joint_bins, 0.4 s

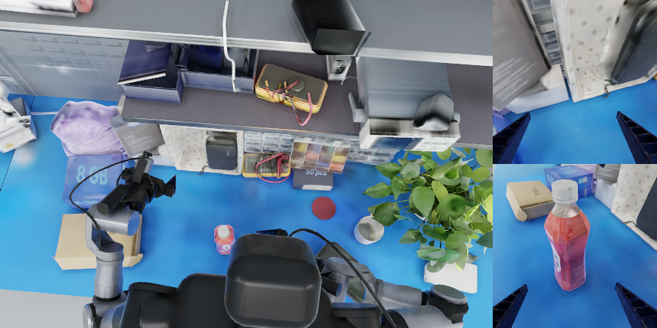R joints -22 -67 65 -140 -6 20 -58, 229 11 140, 34 84 -42, 93 -38 0, 103. L joints -3 30 23 -127 46 74 102, 437 324 192, 79 -19 -59, -27 -96 -4, 103. Camera -11 15 1320, 40 3 -91, 8 -100 1

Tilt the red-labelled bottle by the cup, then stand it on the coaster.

121 133 132 131 124 130 126 255 128 128 128 128 128 128 128 255
